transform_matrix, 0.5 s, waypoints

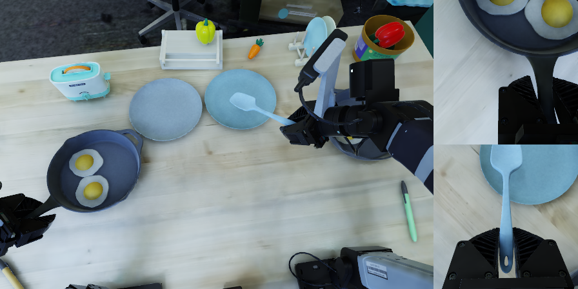R 335 -175 110, 46 48 -75, 72 -70 -1, 17. L 215 395 44, 37 -45 -81, -76 -65 2, 22. Camera 58 25 655, 41 -5 -91, -13 -99 0
right matrix: 0.525 0.718 0.458 0.335 0.531 -0.696 0.483 -0.175 0.666 -0.011 -0.746 0.110; gripper: 0.017
left matrix: 0.536 -0.757 0.373 0.215 -0.607 -0.653 -0.452 0.395 0.586 0.016 -0.810 0.044; gripper: 0.022

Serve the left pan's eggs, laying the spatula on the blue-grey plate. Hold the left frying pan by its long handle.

right matrix: 0.538 0.748 0.388 0.279 0.613 -0.663 0.429 -0.155 0.578 0.007 -0.816 0.144; gripper: 0.000
left matrix: 0.486 -0.797 0.358 0.184 -0.645 -0.604 -0.468 0.324 0.589 -0.004 -0.808 0.065; gripper: 0.000
